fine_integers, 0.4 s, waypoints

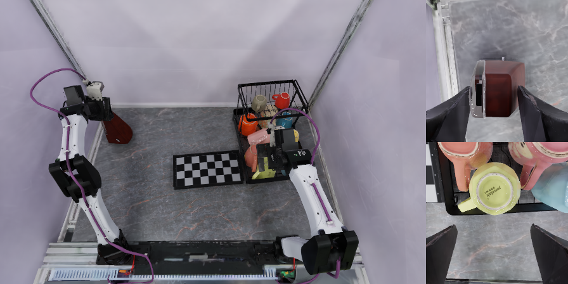R 304 -276 180, 52 1 -85, 10 -99 4, 87. L 554 444 183, 73 -6 -68, -9 -100 -1, 53. Camera -94 -40 981, 53 0 -85, 0 -100 0
30435,-27561,18013,30032,1626,8526,8720,55436,44422,18267,28487,-1386,12474,5324

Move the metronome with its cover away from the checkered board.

30444,-27563,18031,30028,1624,8535,8720,55741,43220,17182,28833,-1847,12562,3616
